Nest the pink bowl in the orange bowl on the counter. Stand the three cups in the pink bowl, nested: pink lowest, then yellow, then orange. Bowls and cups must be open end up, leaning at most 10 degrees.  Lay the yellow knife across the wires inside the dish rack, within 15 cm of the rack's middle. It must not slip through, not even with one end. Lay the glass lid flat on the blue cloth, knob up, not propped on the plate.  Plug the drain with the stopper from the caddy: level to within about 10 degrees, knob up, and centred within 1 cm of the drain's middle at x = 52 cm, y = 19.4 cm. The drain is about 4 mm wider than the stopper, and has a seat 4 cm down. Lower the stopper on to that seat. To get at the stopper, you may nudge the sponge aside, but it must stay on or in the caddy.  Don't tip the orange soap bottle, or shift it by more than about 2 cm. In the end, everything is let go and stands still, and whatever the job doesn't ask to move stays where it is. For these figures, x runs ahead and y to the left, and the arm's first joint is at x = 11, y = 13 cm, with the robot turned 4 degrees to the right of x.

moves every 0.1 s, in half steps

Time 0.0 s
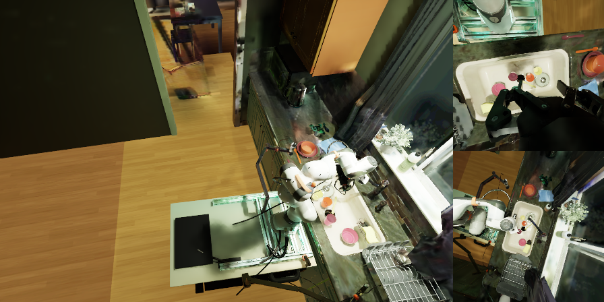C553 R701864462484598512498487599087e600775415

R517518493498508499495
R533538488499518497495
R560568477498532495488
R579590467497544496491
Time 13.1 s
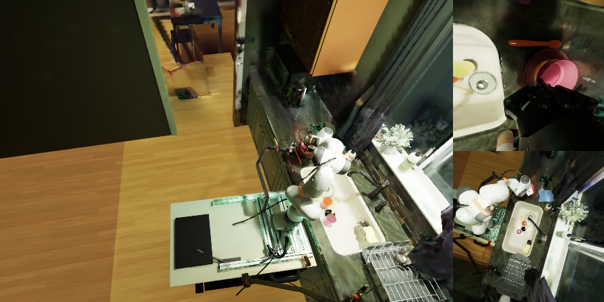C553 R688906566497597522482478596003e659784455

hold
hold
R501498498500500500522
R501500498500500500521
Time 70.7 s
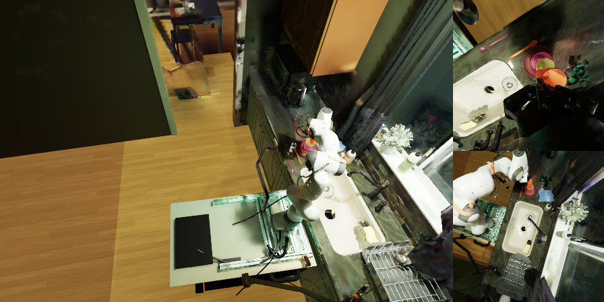C553 R684868565507599510533488594004e646776445

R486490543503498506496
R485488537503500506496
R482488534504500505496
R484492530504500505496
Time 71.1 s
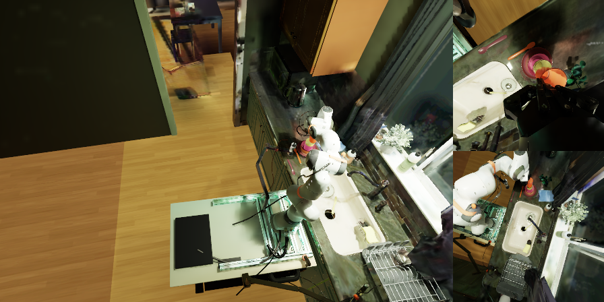C553 R683867568506599511532488594004e648777447

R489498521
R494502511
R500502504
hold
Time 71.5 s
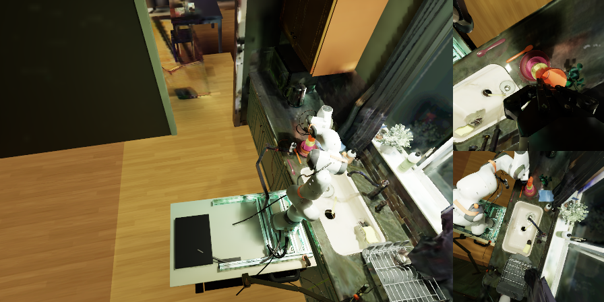C553 R682867570504599512533487594004e649777448

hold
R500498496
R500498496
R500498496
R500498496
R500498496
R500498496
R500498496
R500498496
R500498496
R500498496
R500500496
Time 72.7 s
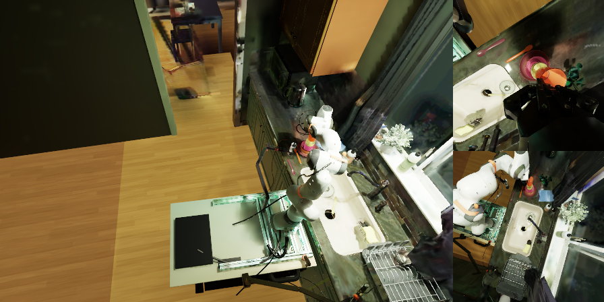C553 R682866570504599512533487594004e649777448

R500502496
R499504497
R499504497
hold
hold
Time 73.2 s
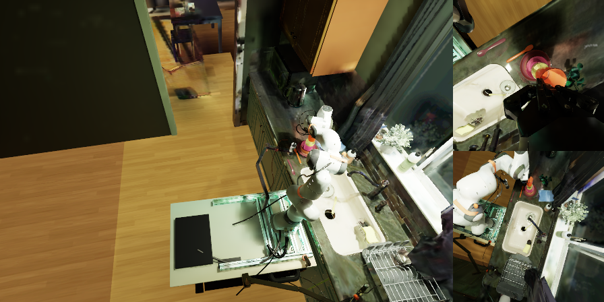C553 R682867570505599511533488594004e649777448

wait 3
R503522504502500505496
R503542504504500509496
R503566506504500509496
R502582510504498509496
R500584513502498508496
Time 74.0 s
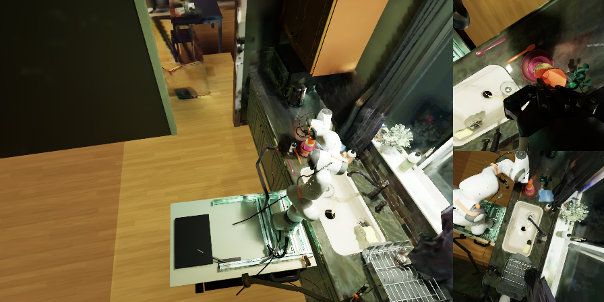C553 R682874568503599511533488594003e650778448

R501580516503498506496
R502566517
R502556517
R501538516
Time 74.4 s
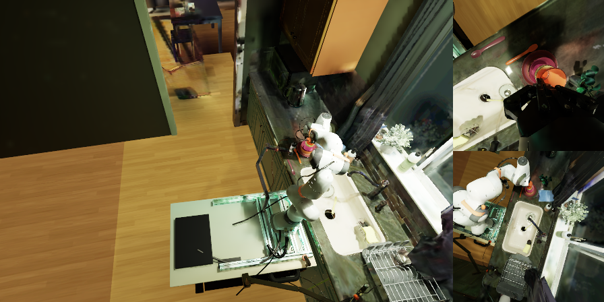C553 R682883568501599512533489594003e654780450

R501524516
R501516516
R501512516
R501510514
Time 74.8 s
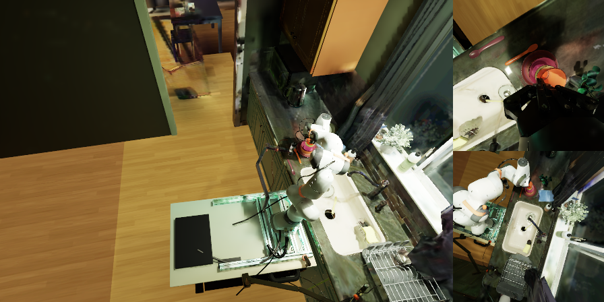C553 R682884569501599512533488594003e655780450

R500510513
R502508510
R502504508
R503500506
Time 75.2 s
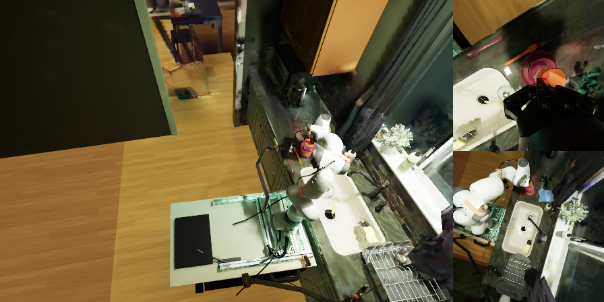C553 R682886570501599513533488594003e655781451

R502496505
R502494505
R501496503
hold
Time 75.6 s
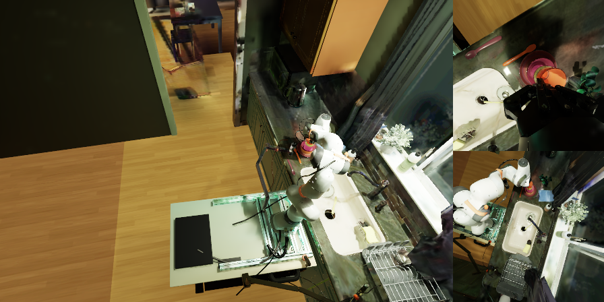C553 R682886570501599513533487594003e656781452

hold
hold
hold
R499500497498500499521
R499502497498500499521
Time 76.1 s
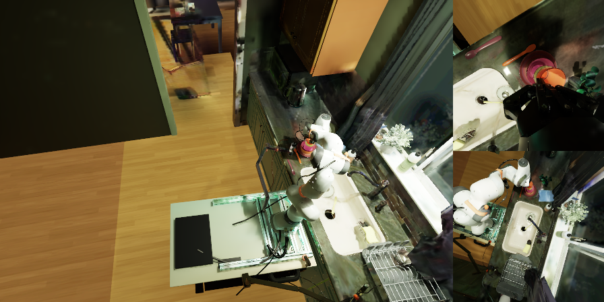C553 R682886571501599513533487594010e656781452

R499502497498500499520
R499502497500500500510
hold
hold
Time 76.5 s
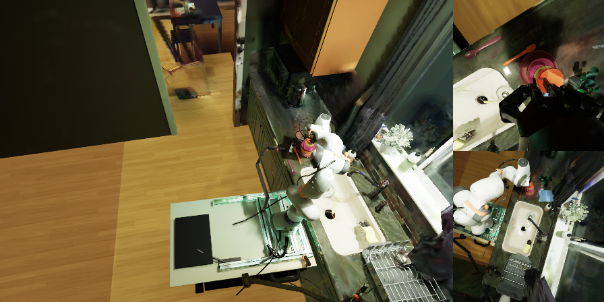C553 R682886570501599513533487594025e655781452

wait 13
R500472500
R500446500
R502402496
R503366490498498499500
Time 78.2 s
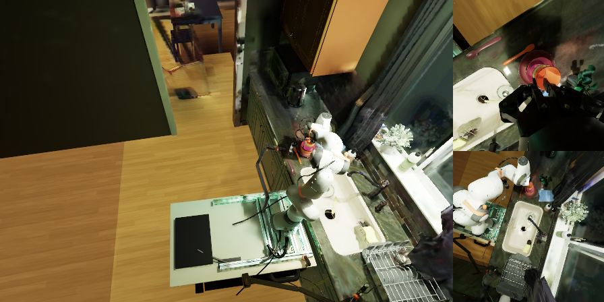C553 R683880571501599513534487593025e654780450

R522400458495492493513
R543448428493486487513
R558516404491484484520
R564564391489484483511
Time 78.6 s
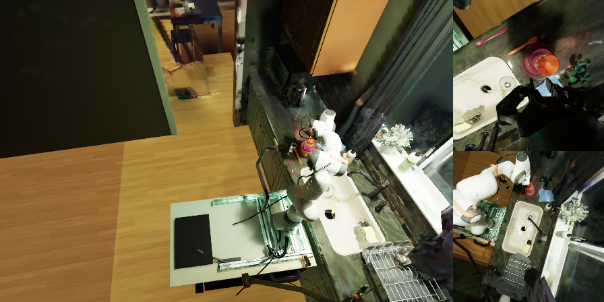C553 R689873562507599510530488595042e648776445

R565588390490482481519
R567596391492482477511
R564596391493480476516
R562592392491480475508
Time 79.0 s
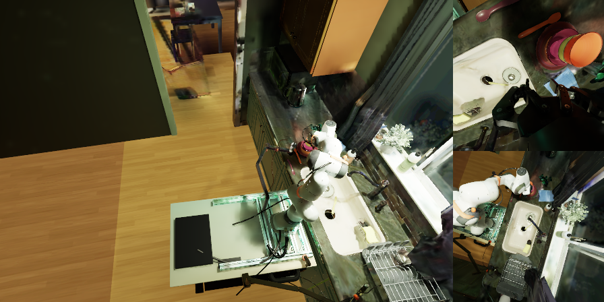C553 R699888547514599506523491597061e648775443

R556592394491480475513
R554594395491480475506
R545596397493480476508
R539600401494482477500
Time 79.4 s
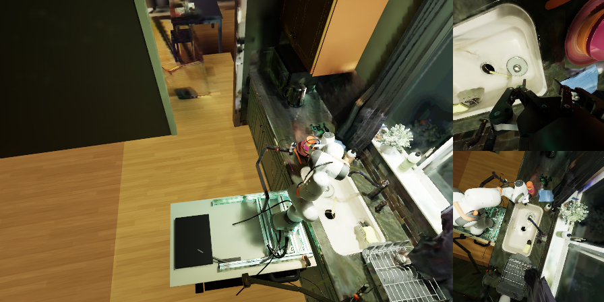C553 R708903531525597502512495599072e650775441

R529606407494484477500
R524614413495484479500
R518622423496486482500
R518630432497486485500
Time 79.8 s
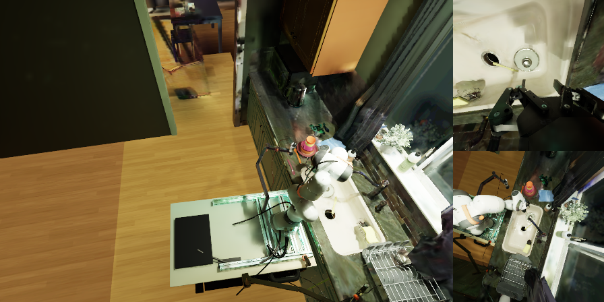C553 R713919516538593500505499600074e656778442

R522636450498488490500
R528642465499490493500
R538646484500492496500
R549650501502494496500
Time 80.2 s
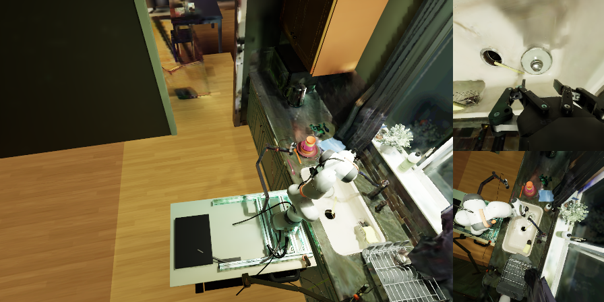C553 R717938506543590499500501600074e669785446

R551638516
R549624524
R535588528
R522552527
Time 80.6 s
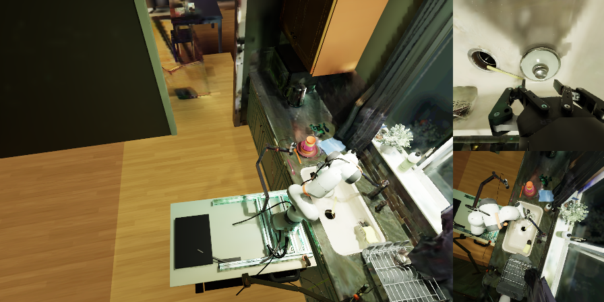C553 R723954505542591499500501600074e681796452

R512526524
R507510522
R505504516
R504504514
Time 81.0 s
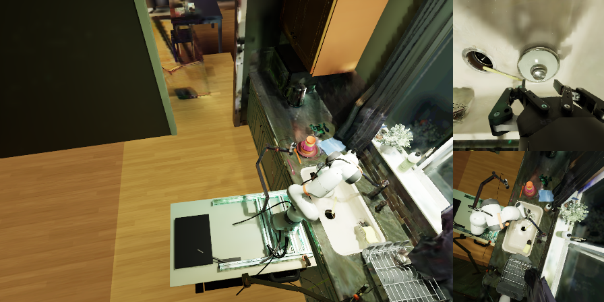C553 R724955507542591500500500600074e682799453

R503504511
R502506505
R501506503
hold
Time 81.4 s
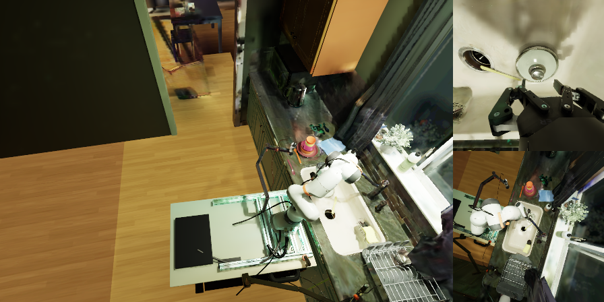C553 R724956508543590501499500600074e682799454

hold
hold
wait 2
R504518500
R509540500
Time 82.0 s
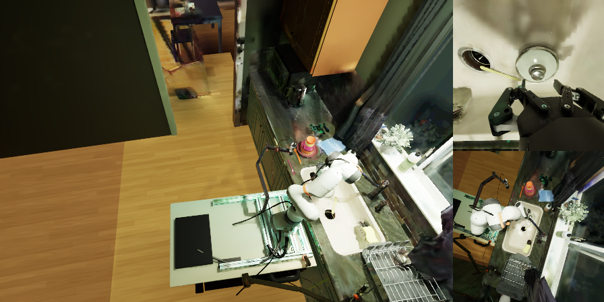C553 R725957508543590501499500600074e683801454

R513554500
R517562502
R516556504
R517546507
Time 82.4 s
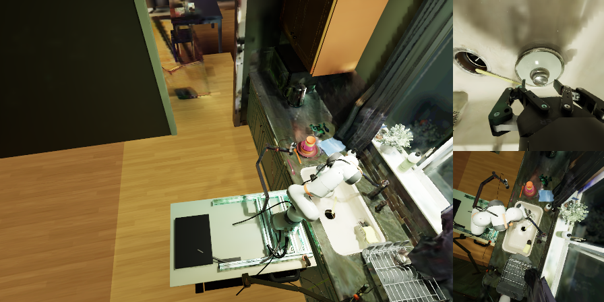C553 R727964508543590500499500600074e687806456

R512532507
R511520506
R506510506
R503504504
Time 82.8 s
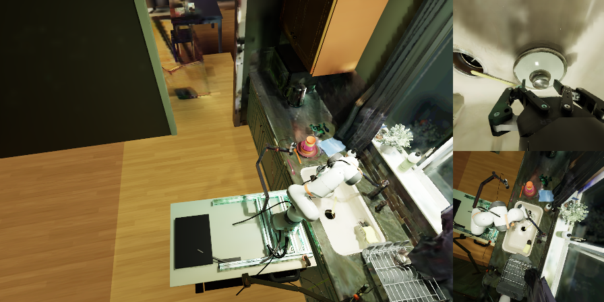C553 R728967508543590500499500600074e689809457

hold
hold
hold
hold
R500502500502500501460
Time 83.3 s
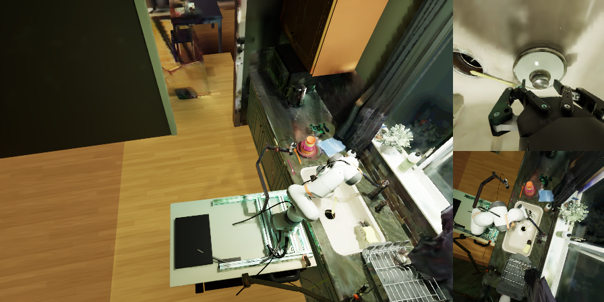C553 R728967508543590500499500600072e689809457

R502502501500500500460
R502504501499500502460
R500502500499500502460
R500502500499500502460
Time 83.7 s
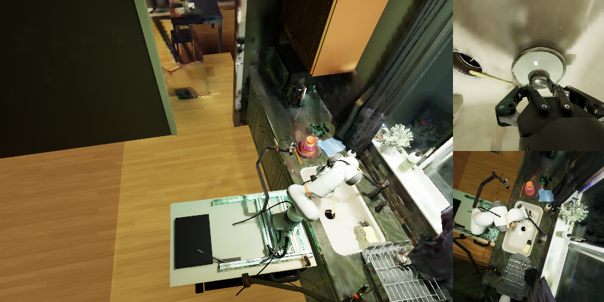C553 R728968509543590501499500600042e689810457

R498502499499500502460
R498502499499500502460
R488476498499500502460
R474450498
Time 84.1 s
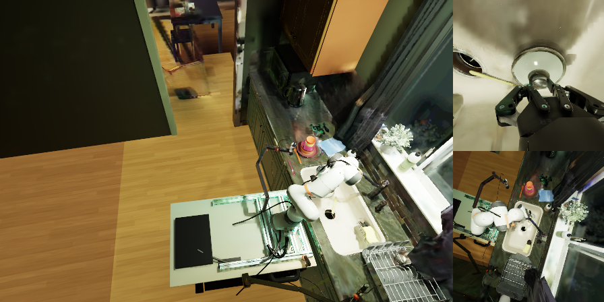C553 R728968509543590501499500600042e688809457

R454408498
R437366496
R433328494
R435308486499494497490
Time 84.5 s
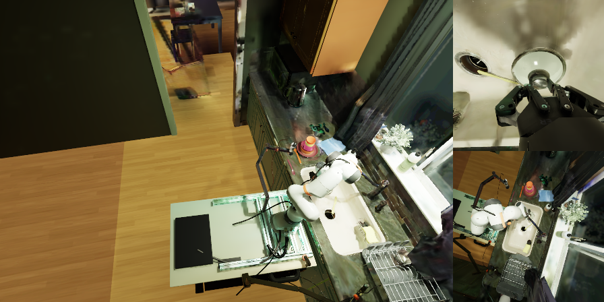C553 R722956511541591501500499600042e682800454

R451298476497492496490
R467298469497490496490
R494302465497488496490
R514308465497486496490
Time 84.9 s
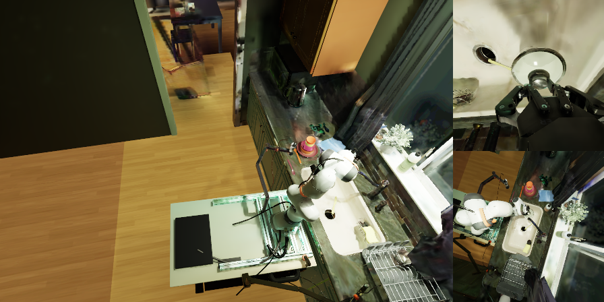C553 R719930512541591502497499600042e665783446

R531318480497484496490
R539326496497482496490
R540344530497480496490
R540360557497480496490
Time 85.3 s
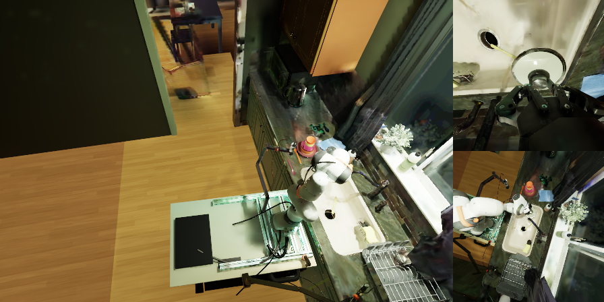C553 R726907515541591506490498599042e652775438

R540384587496480495490
R542404608495482497490
R543426629494482499490
R542444642493484501490
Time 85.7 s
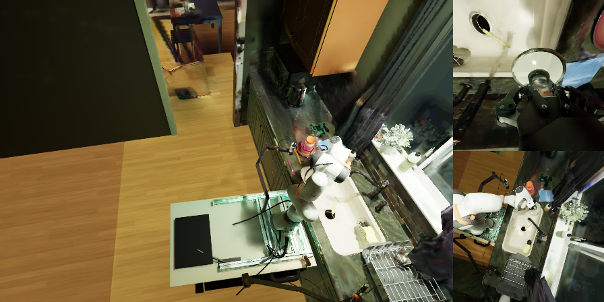C553 R732892530543590509481500598042e651775440

R542462656495484502490
R541472662496486503490
R543478666495486504490
R545476667496486503490
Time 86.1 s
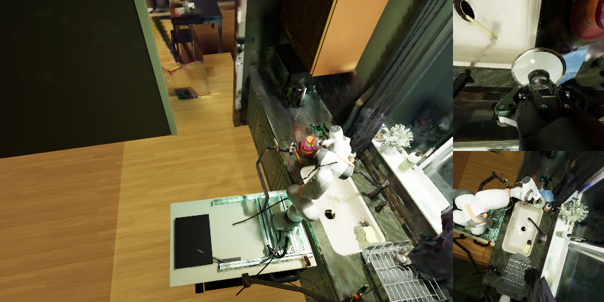C553 R736888552542590511475500597042e660782448

R549474668496484503490
R550472671496484500490
R551480665496484500490
R550490662496486500490
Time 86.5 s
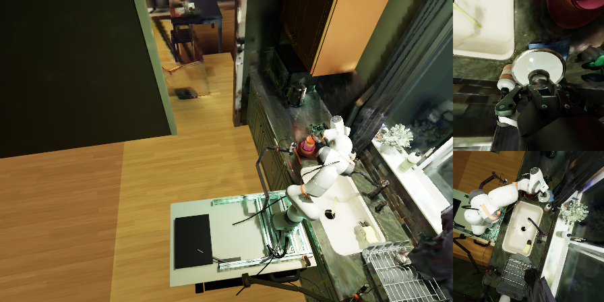C553 R740885574541590513469501595042e669793460

R544522630496488498490
R540548600496492498490
R533566561496494498490
R530568534
